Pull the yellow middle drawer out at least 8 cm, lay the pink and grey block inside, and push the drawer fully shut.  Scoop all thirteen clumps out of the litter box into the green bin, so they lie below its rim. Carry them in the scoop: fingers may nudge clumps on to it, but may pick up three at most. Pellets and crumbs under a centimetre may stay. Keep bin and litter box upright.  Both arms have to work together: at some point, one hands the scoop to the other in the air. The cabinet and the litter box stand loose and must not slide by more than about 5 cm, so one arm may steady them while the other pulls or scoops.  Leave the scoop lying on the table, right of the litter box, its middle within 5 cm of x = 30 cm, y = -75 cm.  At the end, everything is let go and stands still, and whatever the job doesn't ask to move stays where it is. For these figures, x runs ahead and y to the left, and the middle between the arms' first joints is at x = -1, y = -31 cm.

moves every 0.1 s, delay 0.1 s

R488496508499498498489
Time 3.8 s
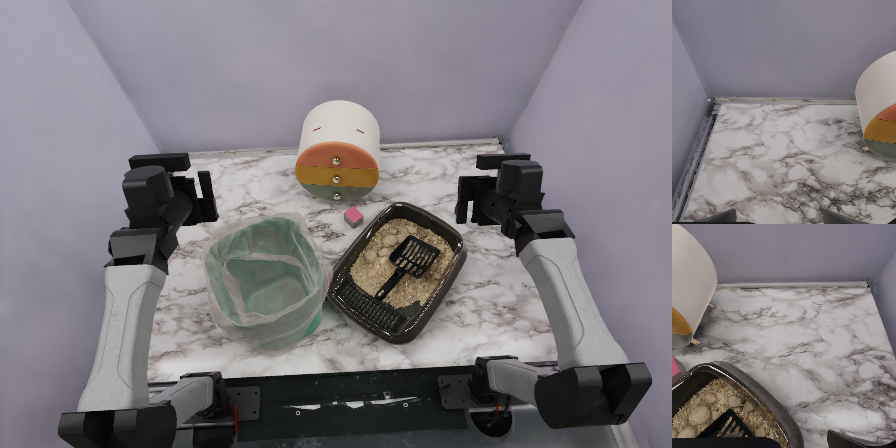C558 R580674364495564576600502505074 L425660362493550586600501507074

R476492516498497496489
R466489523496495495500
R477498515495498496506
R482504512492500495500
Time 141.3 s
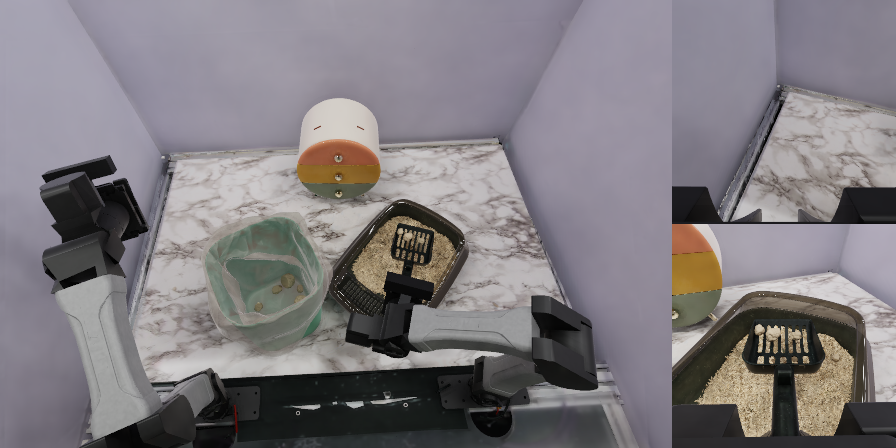C558 R541704328527537589596500471020 L399651346469554578593501536030

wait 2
R503489489503493499490
R506480477505485498490
R503467472506480498490
R503460474507479495490
R501456482508480492490
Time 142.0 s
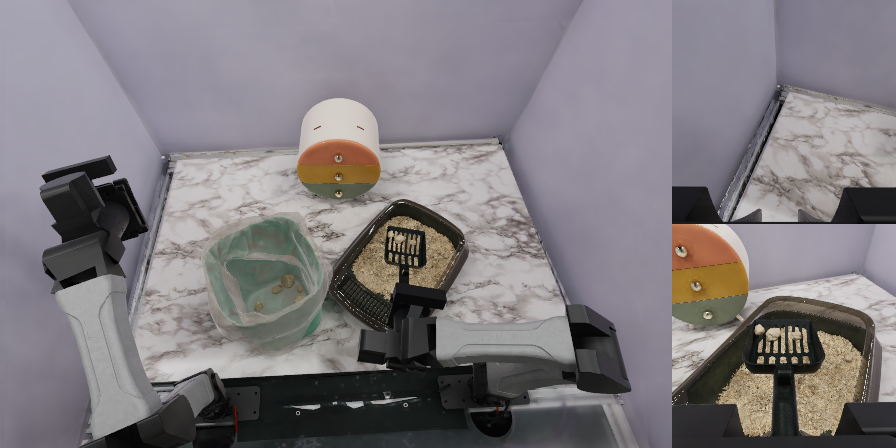C558 R540696320510536593599508487020 L399651346469554578593501536030

R497454485509480492490
R493449488510480493490
R492447489510480493490
R489448491510480494490
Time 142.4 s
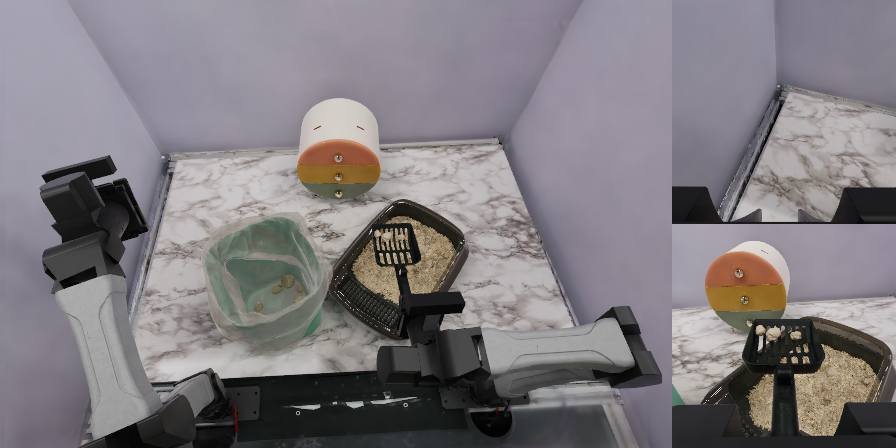C558 R538682314488531594599508510020 L399651346469554578593501536030

R488448492510480494490
R486449494511479495490
R483449494510479495490
R478454493509477496490
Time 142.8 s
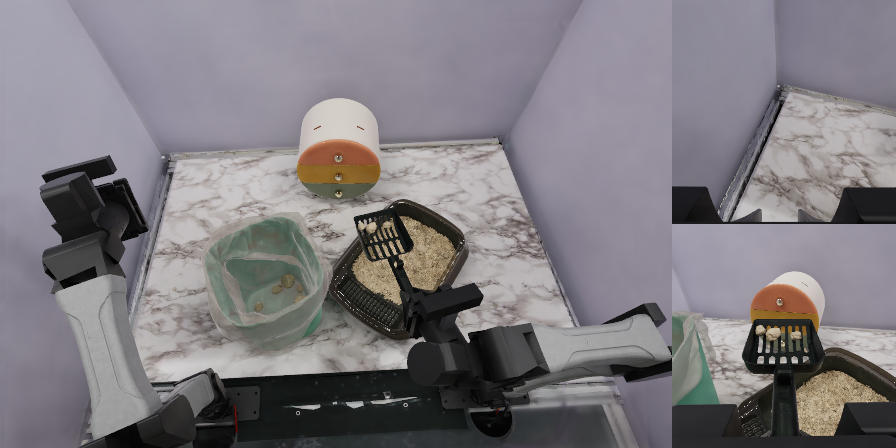C558 R536666311468524592595506532020 L399651346469554578593501536030

R472459492508476496490
R466469492507474496490
R462477492506472497490
R458486492505472498490
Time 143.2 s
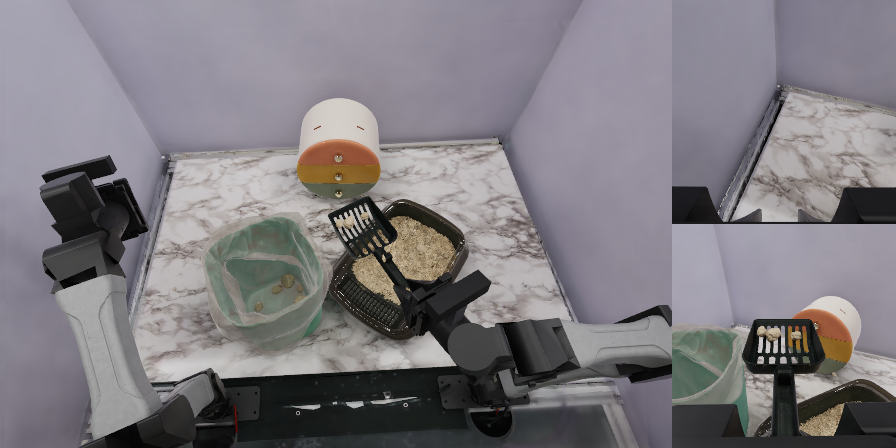C558 R530654310448519584585502552020 L399651346469554578593501536030

R454493490504470499490
R451501488503471500490
R452508487503474500490
R456514486502478499490
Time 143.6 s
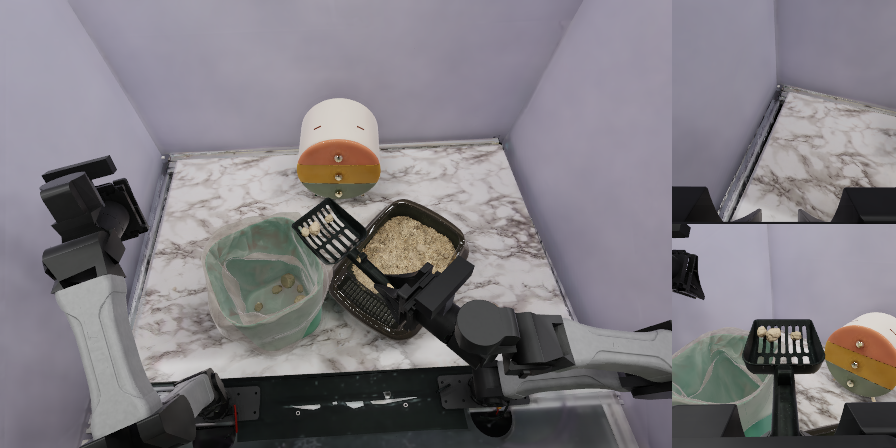C558 R519650309430516570571501571020 L399651346469554578593501536030

R463517487501482498490
R470514490501486499490
R476512493501489499490
R480513495501492499490
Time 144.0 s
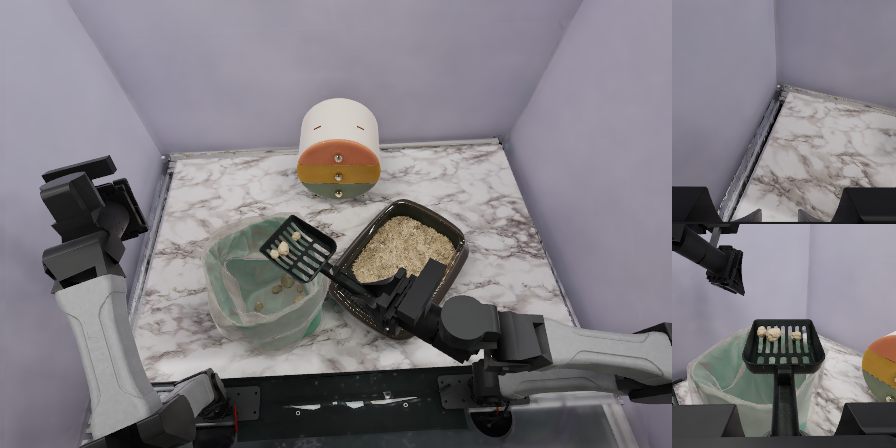C558 R510652305419515557558500582020 L399651346469554578593501536030

R482514496500493499490
R483515497500495498490
R485515498500495498490
R485515498500495498490
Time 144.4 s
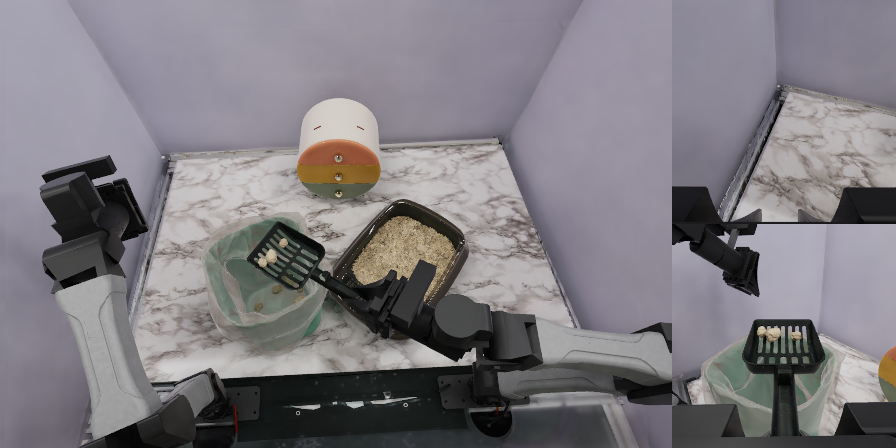C558 R506653304416514552552500585020 L399651346469554578593501536030

R488514499500496498490
R490514500500498498490
R493514501
R494514501
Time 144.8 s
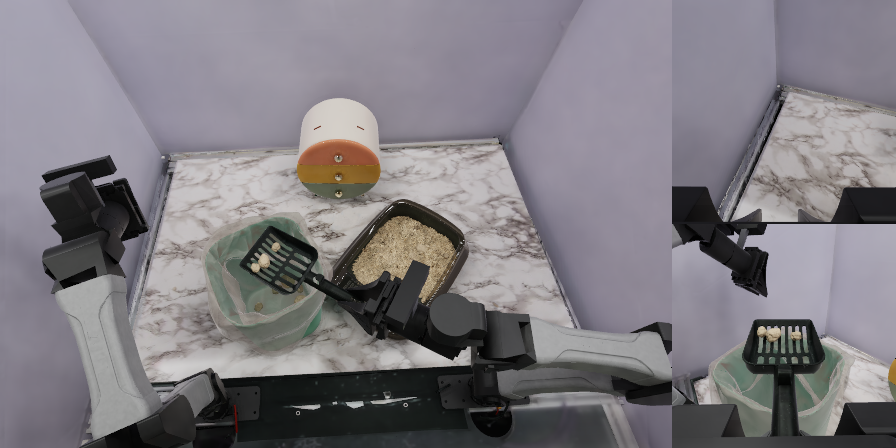C558 R504653303414514549549500587020 L399651346469554578593501536030

R495514501
R495514501
R496513501
R497508501
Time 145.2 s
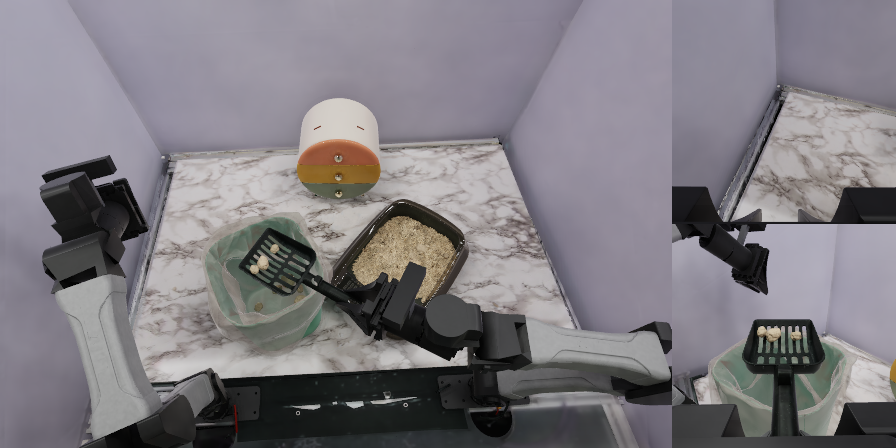C558 R503655303414515549549500587020 L399651346469554578593501536030

R499502501
R500498501
R500498501
hold
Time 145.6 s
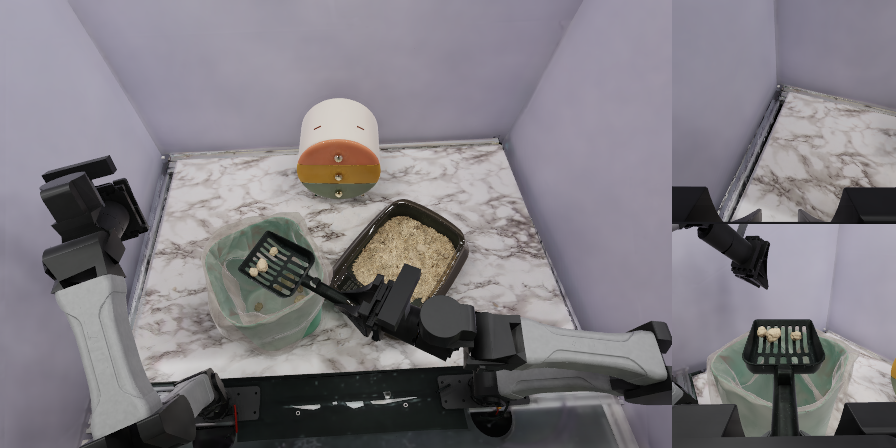C558 R503657304414516549549499587020 L399651346469554578593501536030

hold
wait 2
R499492499485499502490
R497484497471498504490
R496476498458497506490
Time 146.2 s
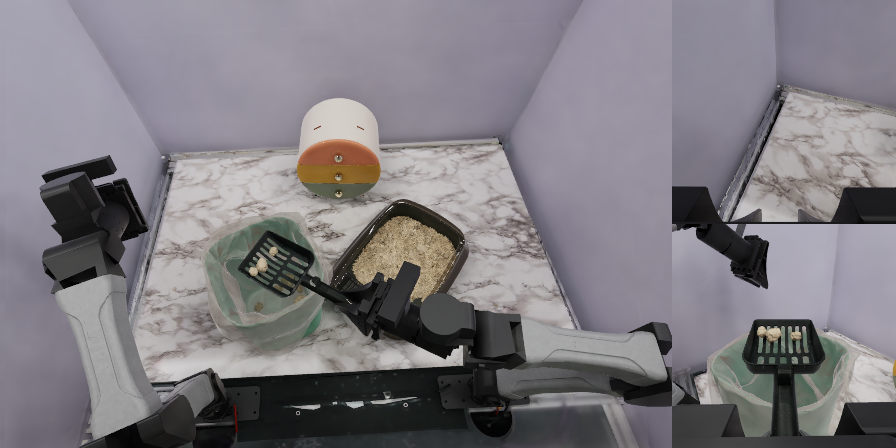C558 R502656305414518548549504587020 L399651346469554578593501536030

R496473494451495508490
R497480490448494508490
R496489486445494506490
R495494484444495505490
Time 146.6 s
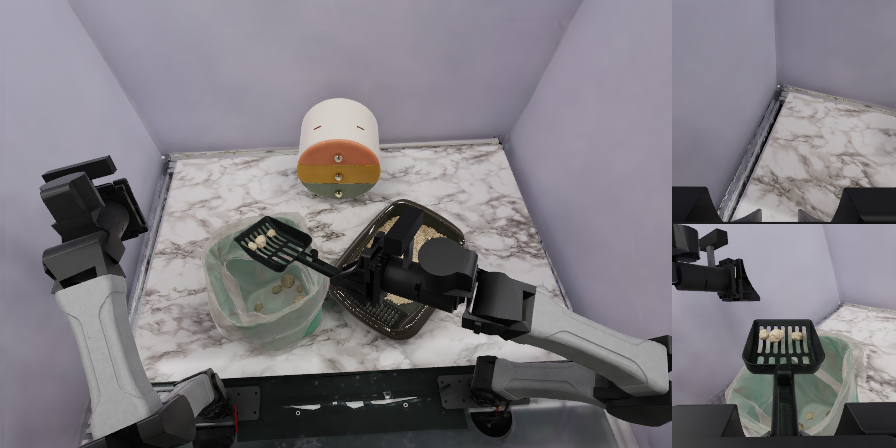C558 R501646310412527540548543577020 L399651346469554578593501536030

R494492486443497505490
R495488488443500506490
R495484491444503507490
R495482493445506507490
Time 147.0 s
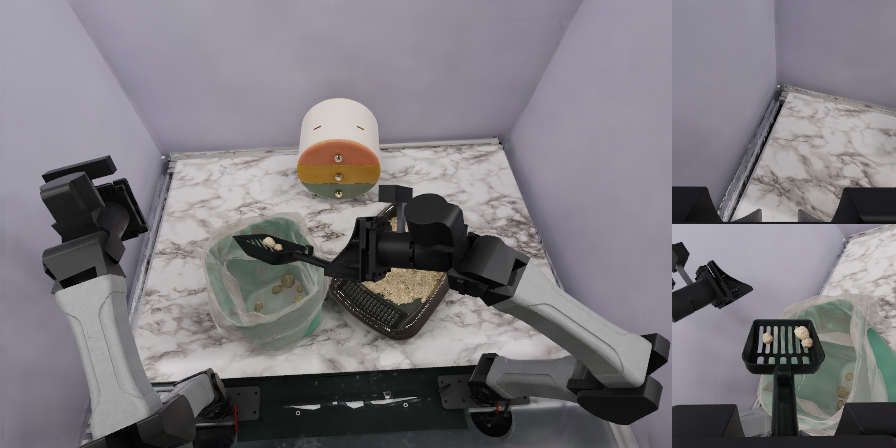C558 R498644312411539524546577545020 L399651346469554578593501536030

R495482496445508507490
R494482500445510506490
R495483504445512505490
R495485507445513505490
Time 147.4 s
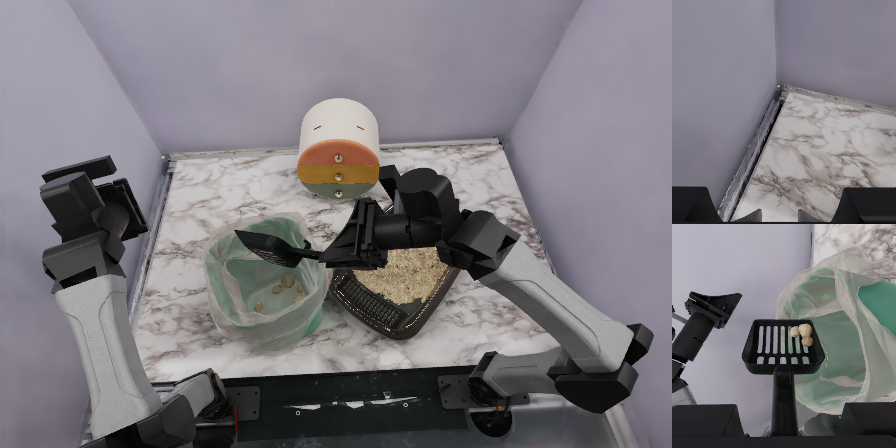C558 R496640314410543513543590497020 L399651346469554578593501536030

R496486510445513504490
R496489512445513504490
R496490515445514504490
R498492508459510503490
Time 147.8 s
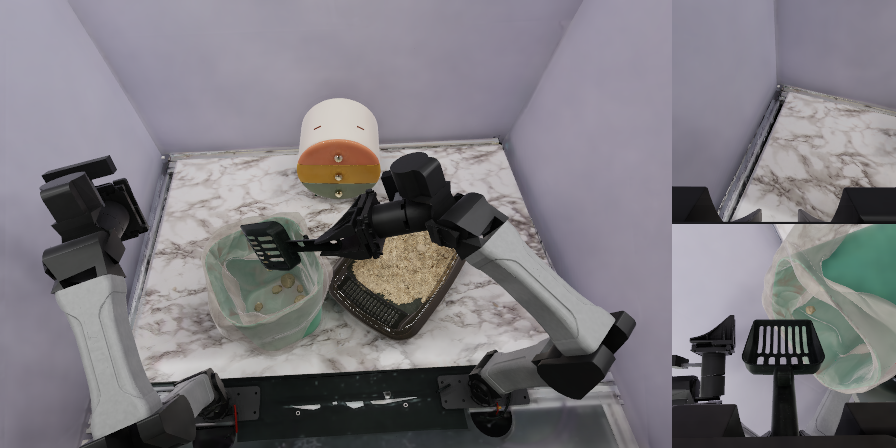C558 R495639320410544504536578449020 L399651346469554578593501536030

R499492501473505502490
R508484489499501499490
R516477481519498496490
R524473476533497493490
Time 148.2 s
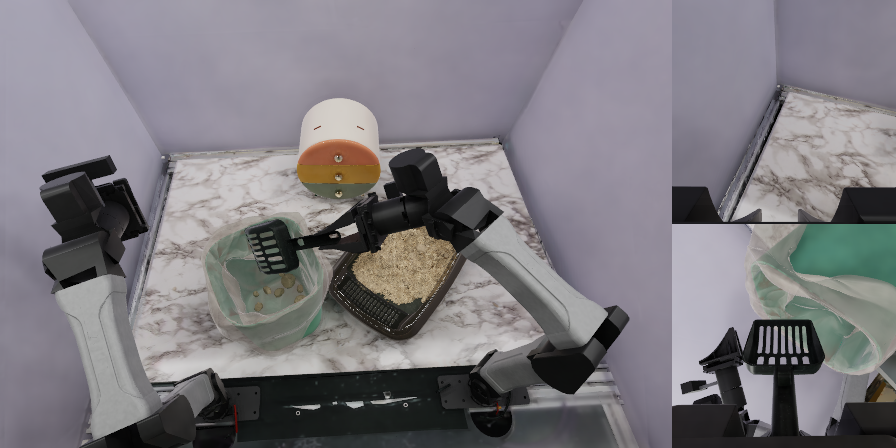C558 R495638321410544501532566431020 L399651346469554578593501536030

R530473473542496491490
R535481471545496487490
R537491475545498483490
R538505481543500477490
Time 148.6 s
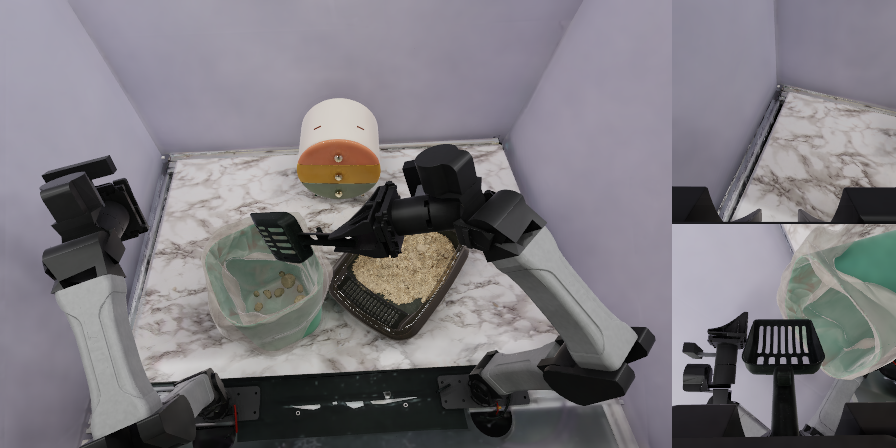C558 R502628314412544515537586464020 L399651346469554578593501536030

R540515486541502473490
R542522491539504470490
R546526495537506468490
R548529500532507468490
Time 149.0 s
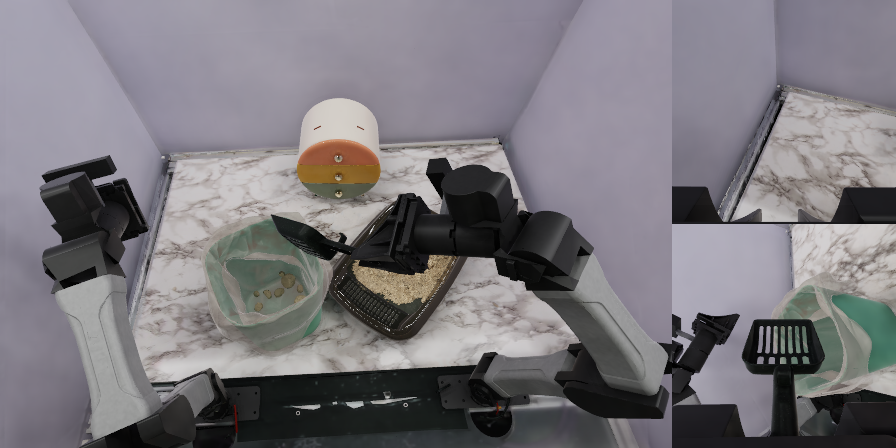C558 R512629308420551533554584502020 L399651346469554578593501536030

R549530504528509469490
R548535510521511469490
R546539512515513469490
R544541517507515470490
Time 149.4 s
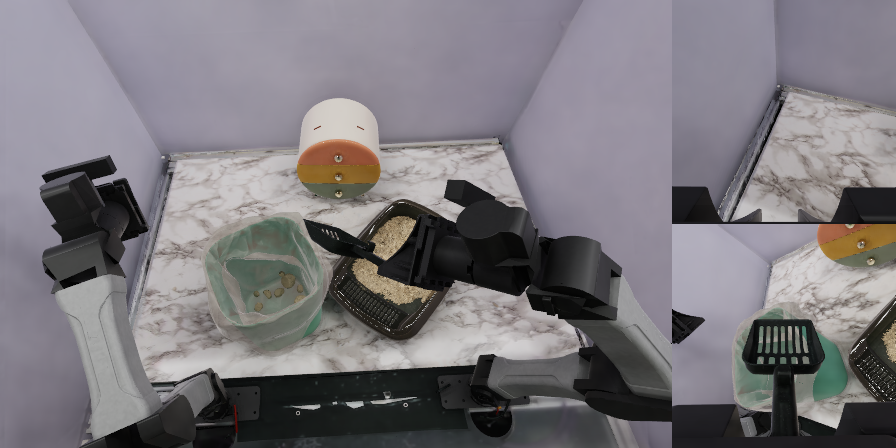C558 R523635307435557551573565520020 L399651346469554578593501536030

R542540518502515472490
R541540518498516473490
R539541518495516474490
R537544517494516474490
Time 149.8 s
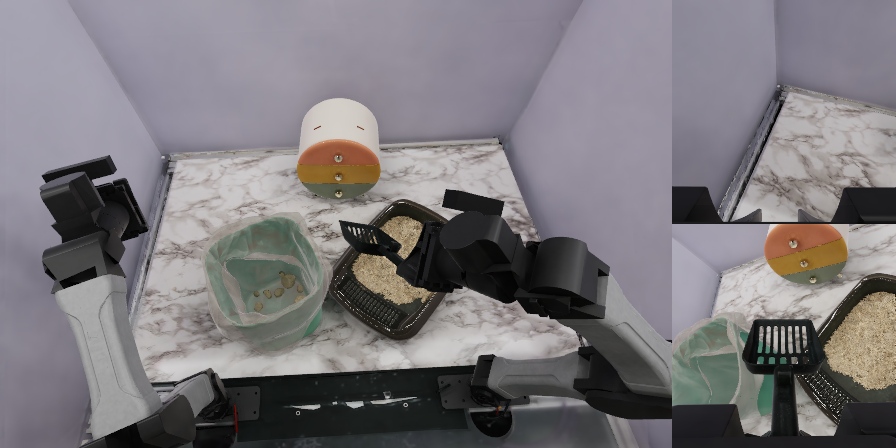C558 R532645312457568560588545512020 L399651346469554578593501536030

R537544517493515474490
R536544517493515475490
R535542518494515476490
R534543519494514476490
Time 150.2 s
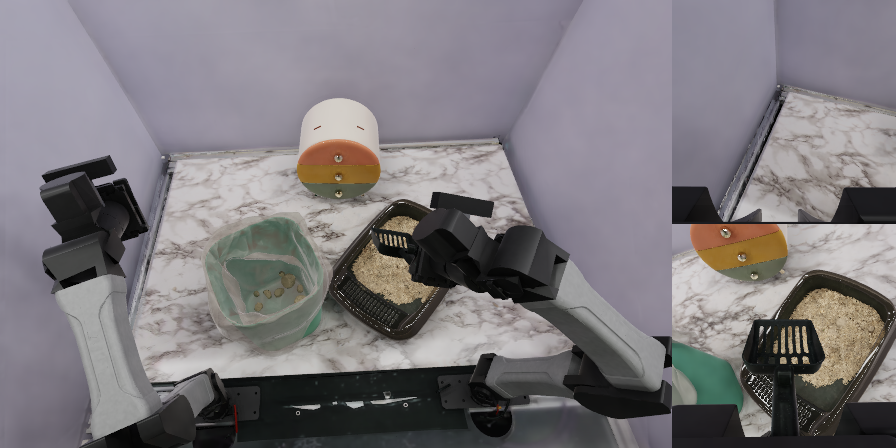C558 R540658318484579559597524495020 L399651346469554578593501536030

R534543520494514477490
R525528514497510483490
R516513508499506489490
R508500503502502495490
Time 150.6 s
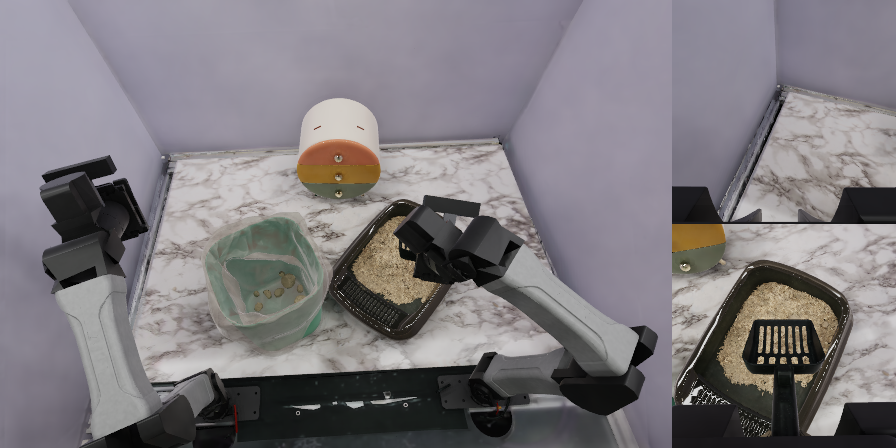C558 R548671324507584554598503482020 L399651346469554578593501536030

R507497501502501497490
R506498500502501497490
R506498500502501497490
R505498500
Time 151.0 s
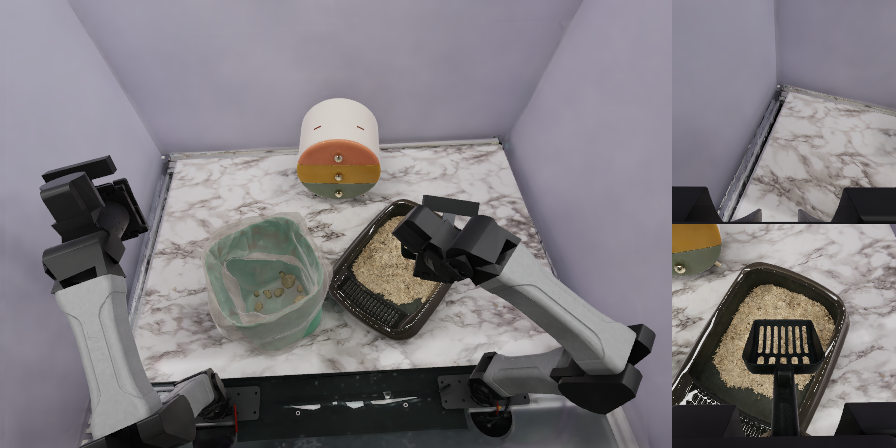C558 R548671324509583554598502481020 L399651346469554578593501536030

R504498499
R503499498
R501499498
hold
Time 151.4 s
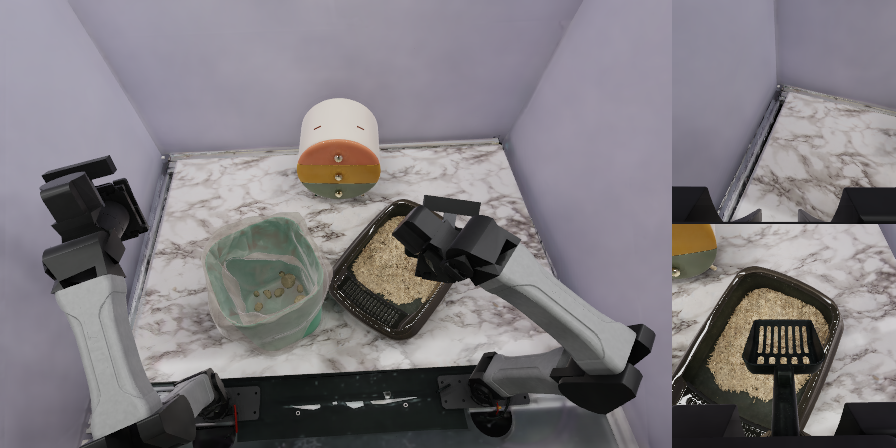C558 R550671325512583555598499480020 L399651346469554578593501536030

hold
hold
hold
hold
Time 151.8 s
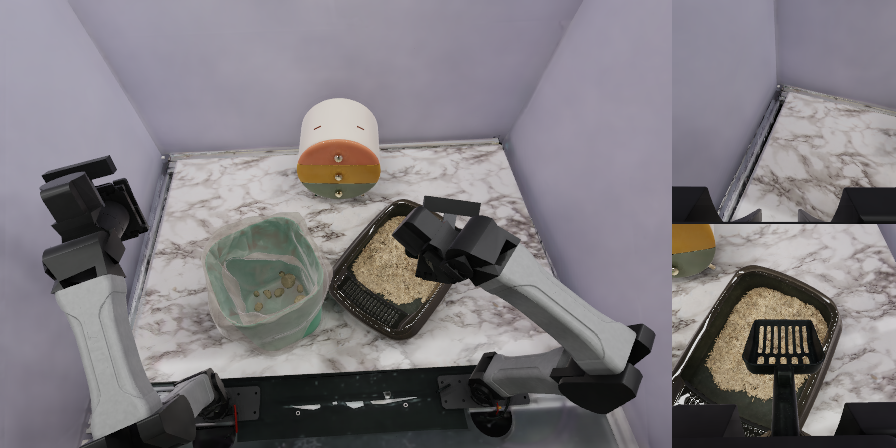C558 R550671324512583555598499480020 L399651346469554578593501536030

R495506506496506503490
R491514511492513504490
R488522517488519506490
R486528519485522507490
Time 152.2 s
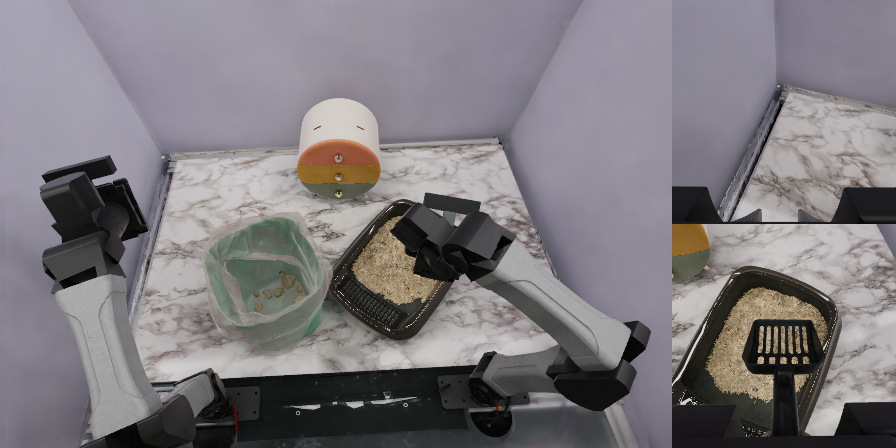C558 R549672326515584552596500474020 L399651346469554578593501536030

R487529518485522508490
R487527517486522509490
R488525514489521509490
R489525510491521508490
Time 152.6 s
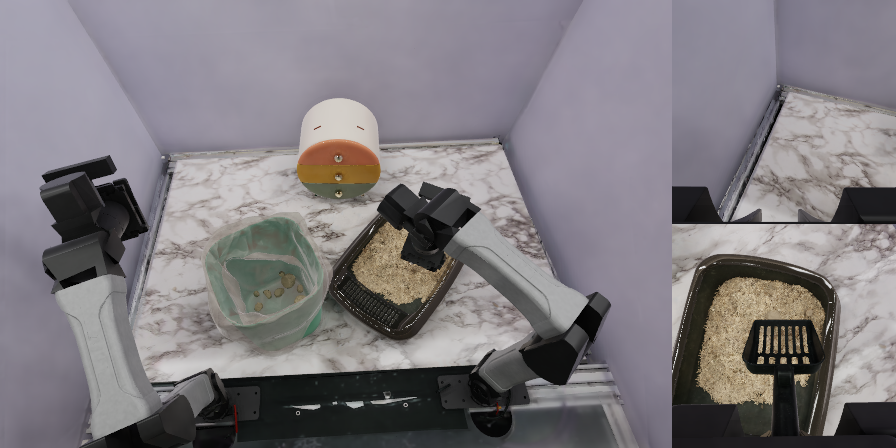C558 R547681333522591536588498452020 L399651346469554578593501536030

R490524507494520508490
R490525505495520507490
R495525506496518505490
R499525508495516504490
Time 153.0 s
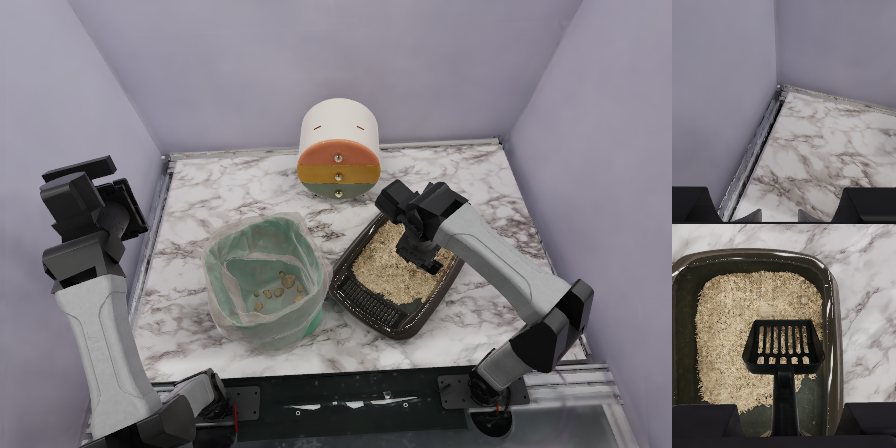C558 R545686335523593528577500436020 L399651346469554578593501536030

R506520512496510503490
R512514514497504503490
R516510514497497502490
R518509513497491501490
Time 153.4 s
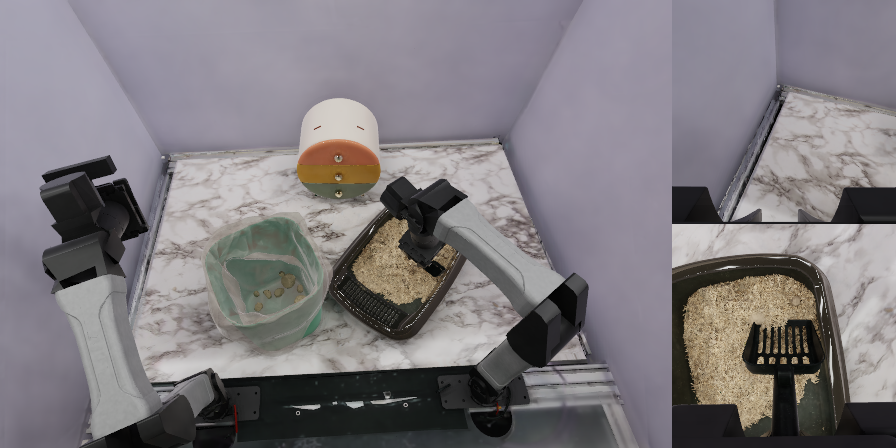C558 R548690339524594524569500428020 L399651346469554578593501536030

R518507512498485501490
R518505511498480501490
R517501511499477502490
R515499512499475502490
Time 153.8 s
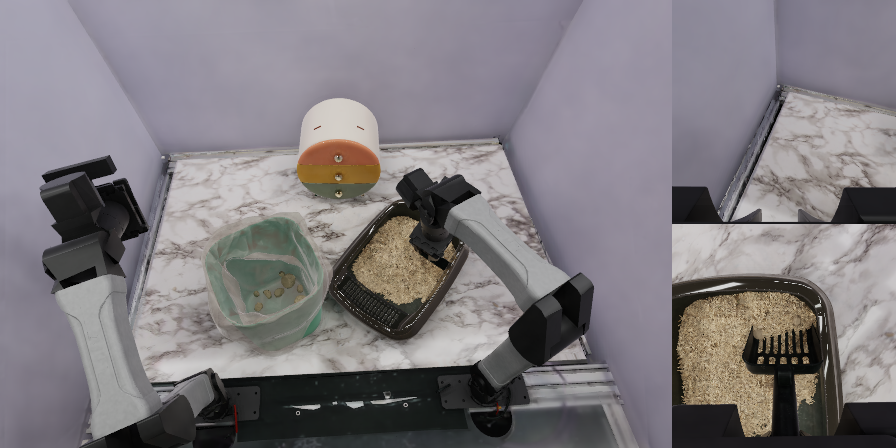C558 R555691343523594525576498435020 L399651346469554578593501536030

R508499517499481502490
R500500521499488501490
R493501526500496501490
R491503530500502501490
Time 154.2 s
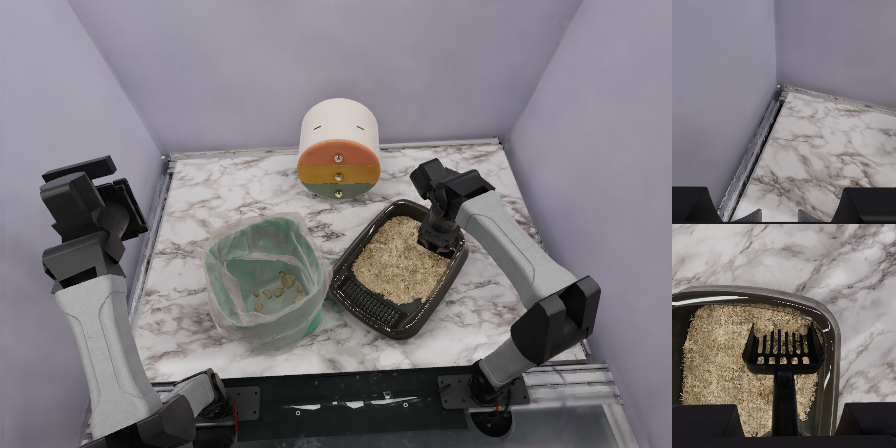C558 R558690348519594528585499447020 L399651346469554578593501536030

R494505527500506500490
R497506525501509500490
R499505519502508500490
R502505515502506499490
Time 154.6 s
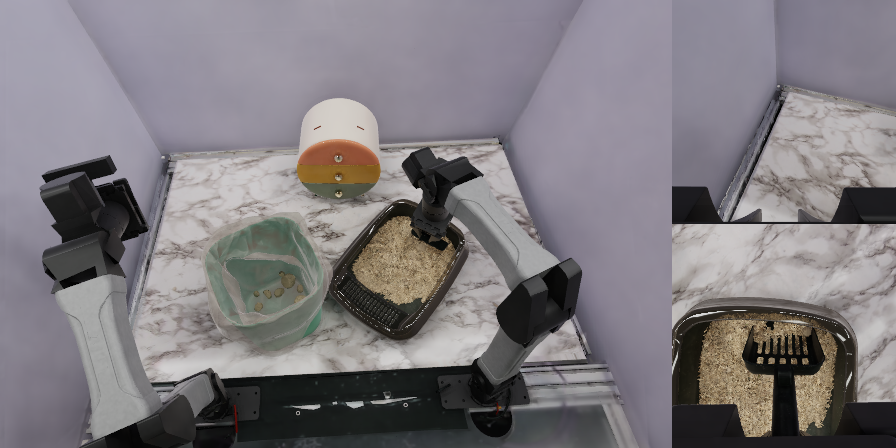C558 R555690354520594527583499444020 L399651346469554578593501536030

R499508507506503495490
R496512501511502491490
R495517497515502488490
R495517496517502487490
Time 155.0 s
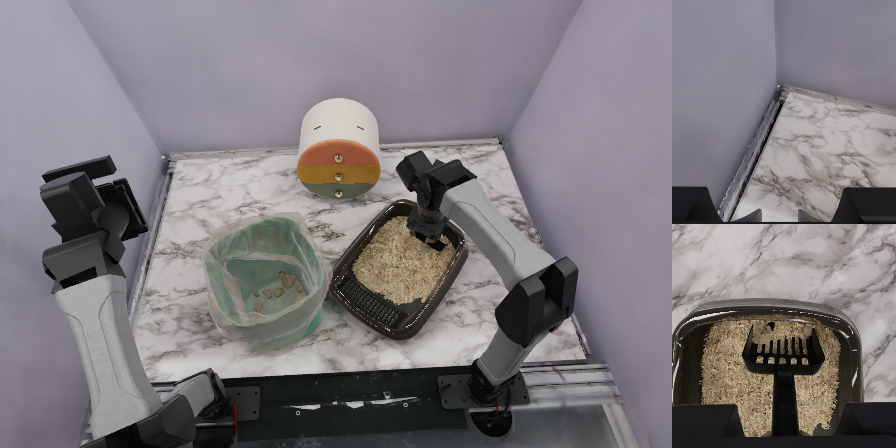C558 R553692353523592530581499441020 L399651346469554578593501536030

R496517497519503487490
R495518498520503486490
R495521498522503485490
R496522499523504485490
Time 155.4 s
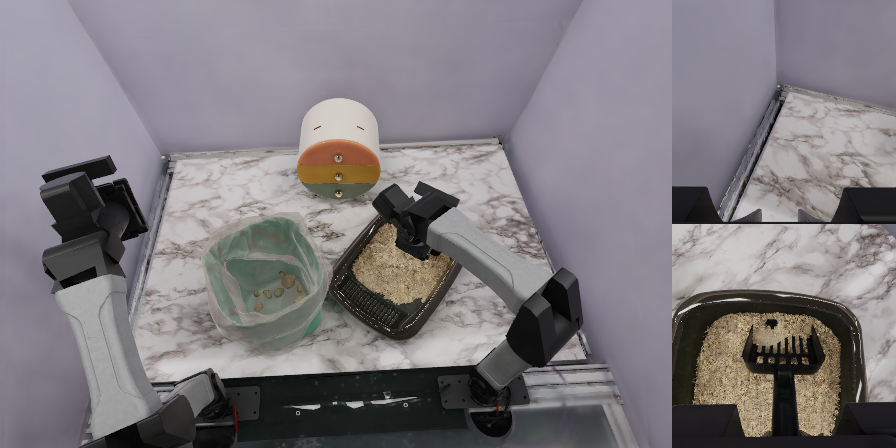C558 R549697348534583545582497443020 L399651346469554578593501536030

R497522501524504485490
R498519502525504486490
R498516503526504486490
R498515503525504485490
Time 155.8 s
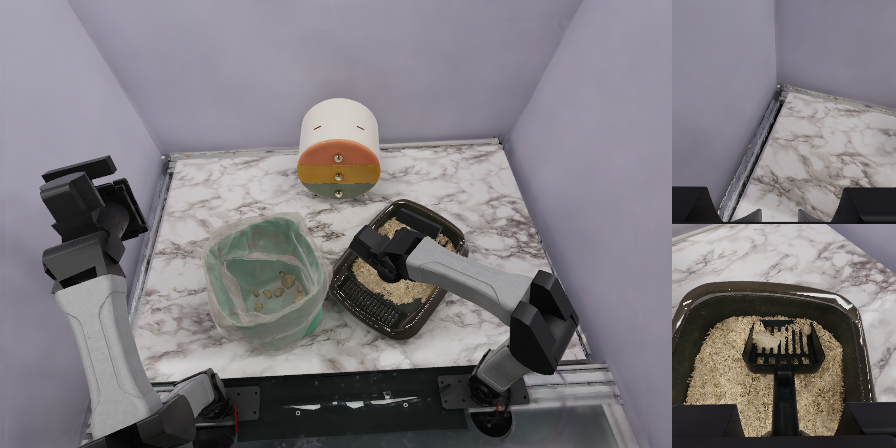C558 R546704343544566561583497444020 L399651346469554578593501536030

R499511496523501487490
R501507486519496489490
R504501477514492493490
R505497475510491495490
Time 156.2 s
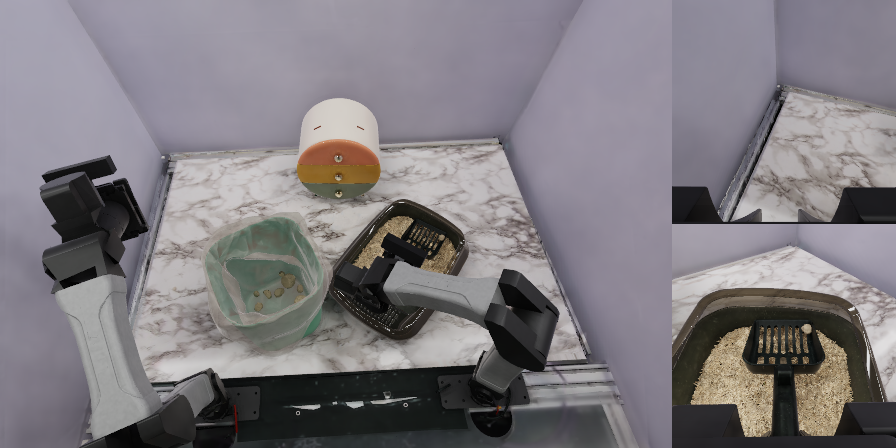C558 R543708340548548574584499447020 L399651346469554578593501536030

R506493478508491498490
R505493486506494499490
R507494489505494498490
R507496490504494497490
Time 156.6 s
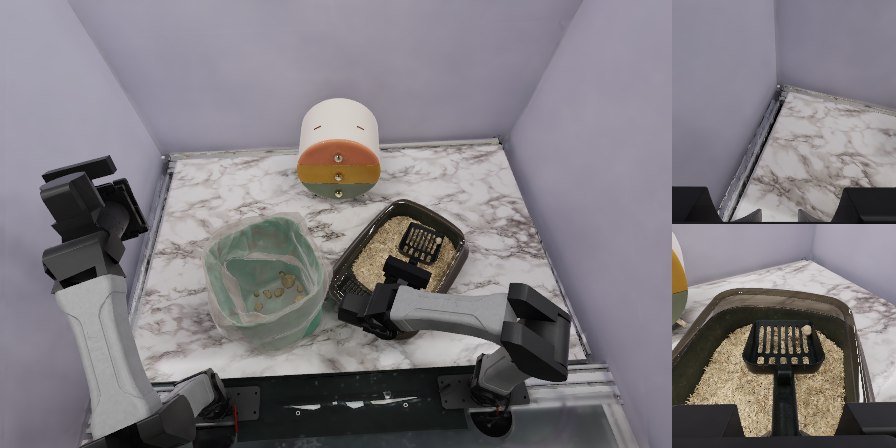C558 R543706333540541582589501455020 L399651346469554578593501536030

R508496489503493497490
R507496491503494497490
R507496493503495497490
R507497493502495496490
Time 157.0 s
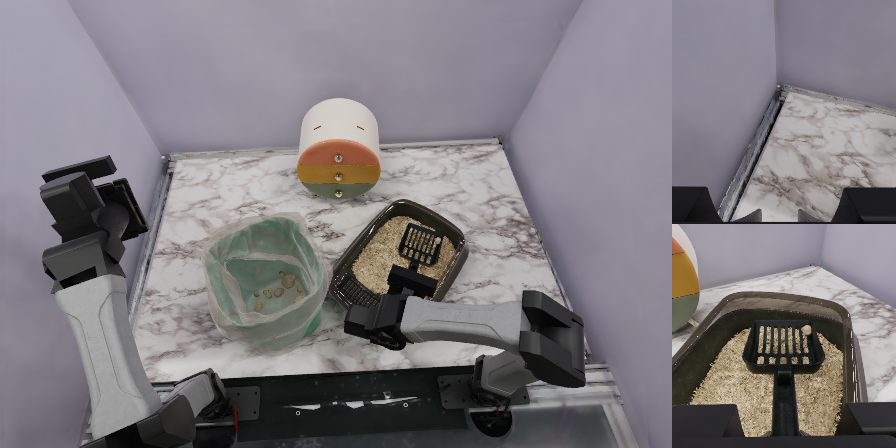C558 R544705329534539586592503462020 L399651346469554578593501536030

R507498492502494496490
R507498493502495496490
R507499496501497496490
R507501499501499496490
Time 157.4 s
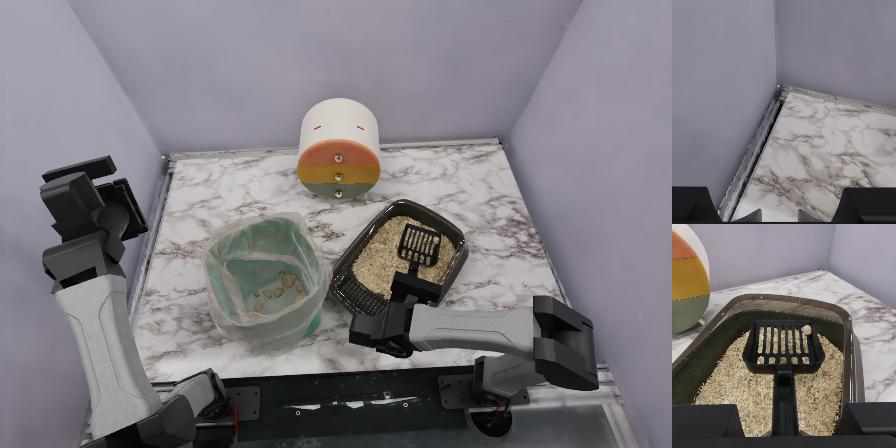C558 R544703327530537588594504467020 L399651346469554578593501536030

R507502500500499496490
R507502500500499496490
R506502500500499496490
R504501500
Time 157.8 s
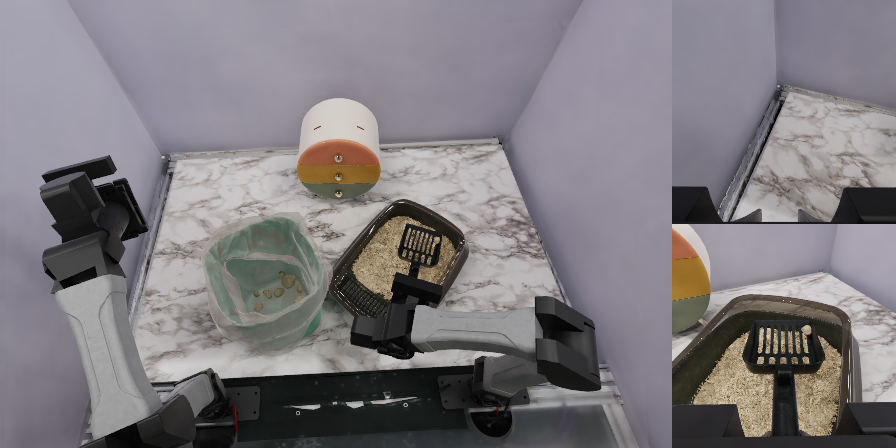C558 R545703327530536588595502467020 L399651346469554578593501536030

R502501501
hold
hold
hold
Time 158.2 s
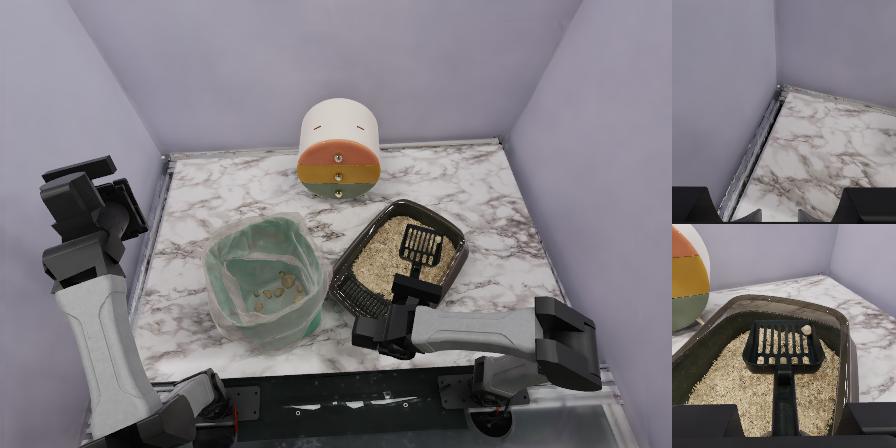C558 R546704327530535589595500468020 L399651346469554578593501536030

hold
hold
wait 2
R500491490502493500490
R500483480504486499490
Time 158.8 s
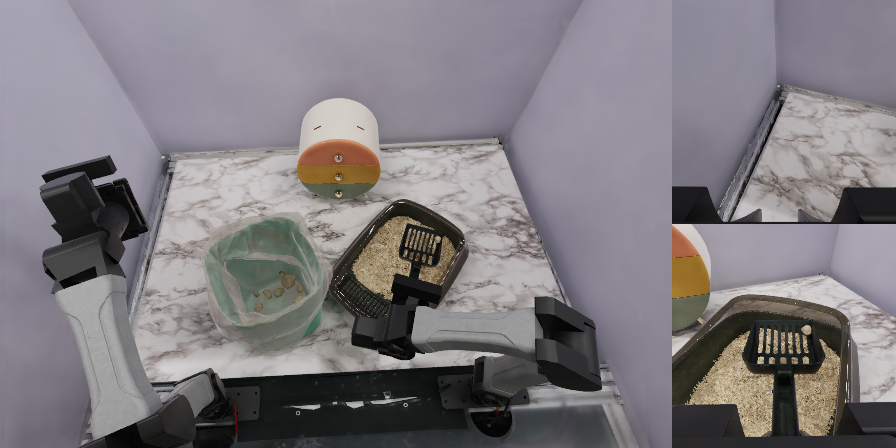C558 R545704327529535589595500468020 L399651346469554578593501536030

R496469475505480499490
R493460476506479498490
R491455480506480497490
R489452482506480495490
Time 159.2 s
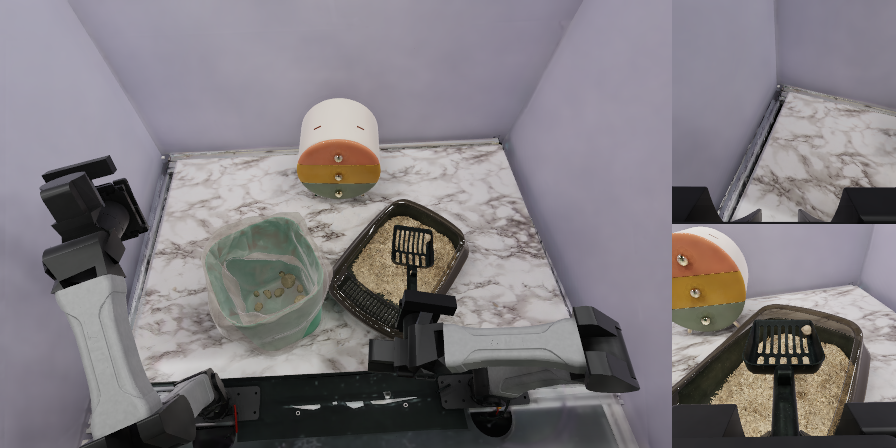C558 R544695319509531595599506489020 L399651346469554578593501536030

R486448484505480496490
R485446486506480497490
R486450488506481496490
R486455490506482496490
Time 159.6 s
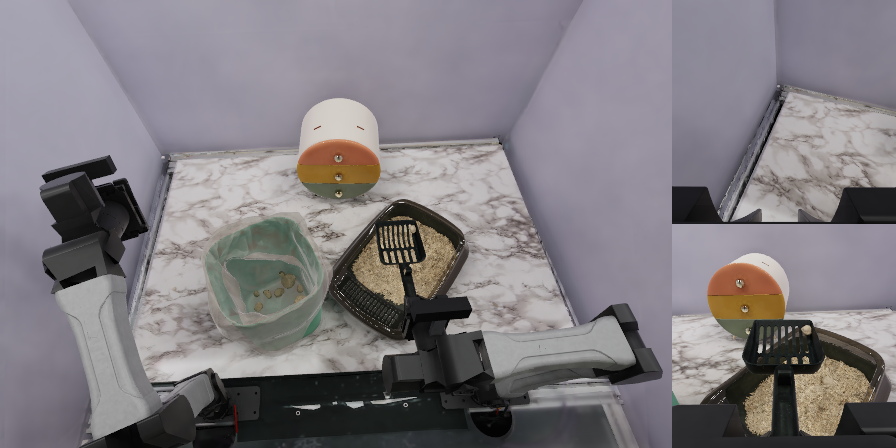C558 R540680313487526596599506511020 L399651346469554578593501536030

R484458491505483496490
R482458492505483497490
R479456492505482498490
R477456492504481499490
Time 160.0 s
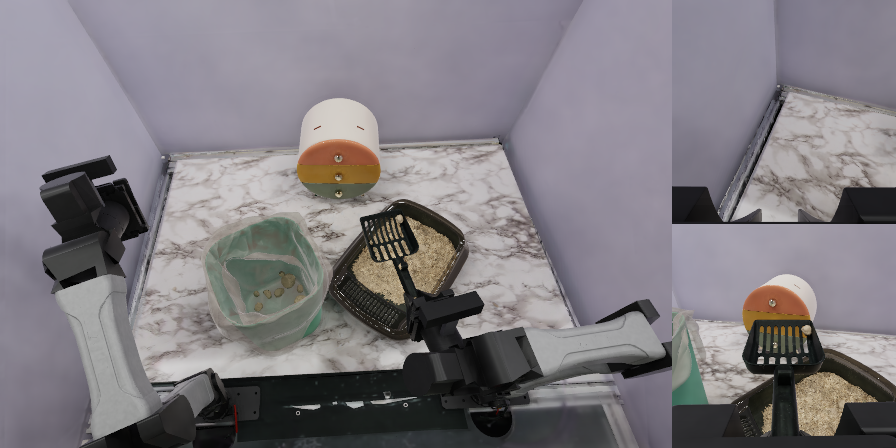C558 R538668311472521594596502528020 L399651346469554578593501536030

R472456491503478499490
R467457489503475500490
R462463489503472500490
R459469490503470501490
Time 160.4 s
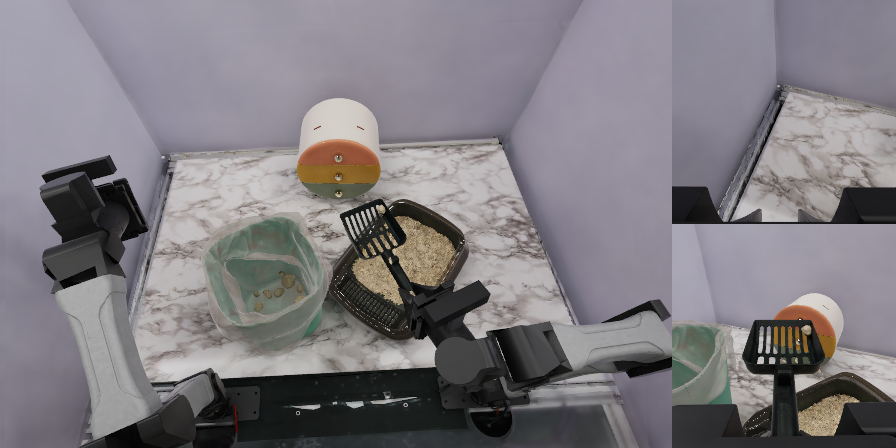C558 R533657310456518588590500545020 L399651346469554578593501536030

R454478490503468501490
R449484488503467502490
R447492485503467503490
R448500483502469502490
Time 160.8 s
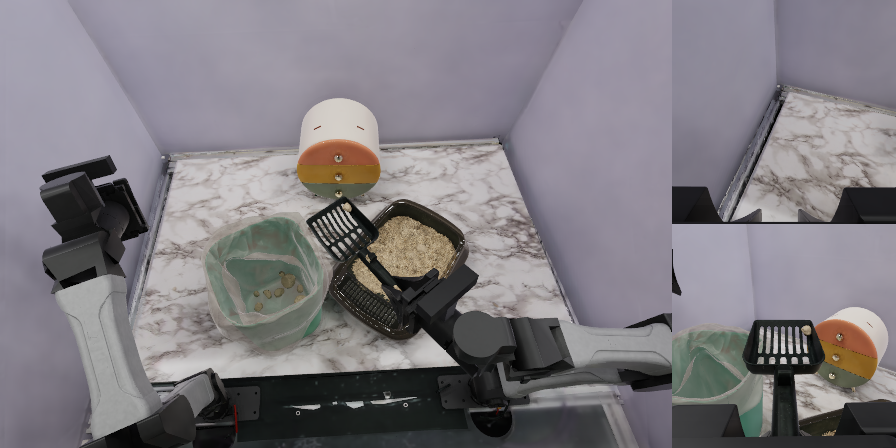C558 R523652310437516576577500564020 L399651346469554578593501536030

R453505483501473501490
R459505484501478501490
R466502485500482502490
R472501487500485502490
